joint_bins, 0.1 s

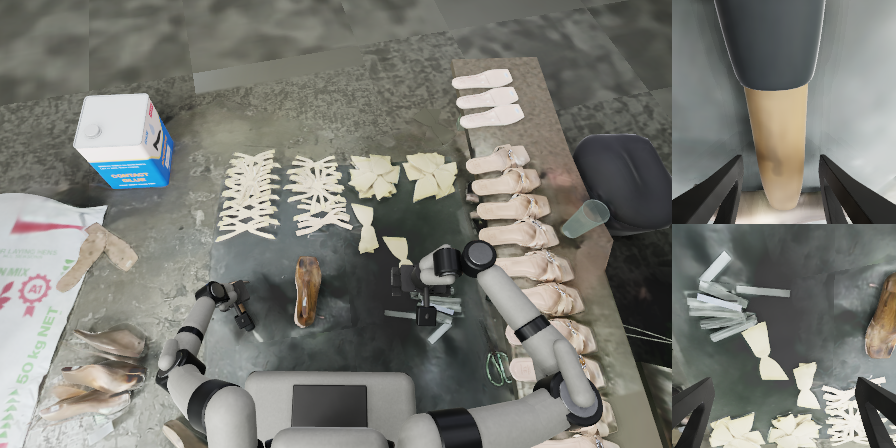R joints -58 70 -48 -112 -15 -60 -82, 365 -211 400, -2 2 -100, 2 100 2, 89. L joints -25 37 -39 -59 -85 -36 -35, 440 323 19, 14 8 -99, -49 87 0, 47. Camera 80 7 1387, 43 -2 -90, 0 -100 2

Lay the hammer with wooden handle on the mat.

128 128 128 128 128 128 128 252 128 127 129 129 127 128 128 146
